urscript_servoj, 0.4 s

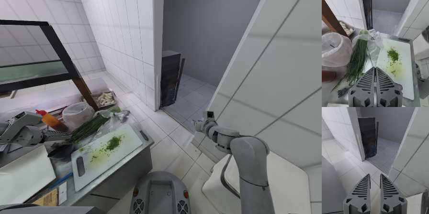R joints -70 -5 4 -150 26 -79 -23, 499 -238 128, 77 -4 -64, -5 -100 0, 37. L joints 144 61 -79 -101 -44 24 -54, 324 559 168, 45 -28 -85, -53 -85 0, 4. Base. Camera 65 27 654, 74 0 -67, 3 -100 2
servoj([-1.2300, -0.0792, 0.0641, -2.6211, 0.4598, -1.3743, -0.4015]) # right
rq_move(175) # right
servoj([2.5069, 1.0685, -1.3852, -1.7652, -0.7701, 0.4222, -0.9419]) # left
rq_move(247) # left
set_base([0.000, 0.000, 0.0000])

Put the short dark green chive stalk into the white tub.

rq_move(173) # right
servoj([2.4297, 1.0820, -1.4095, -1.8034, -0.9542, 0.6868, -0.7037]) # left
rq_move(255) # left
set_base([0.000, 0.000, -0.0004])
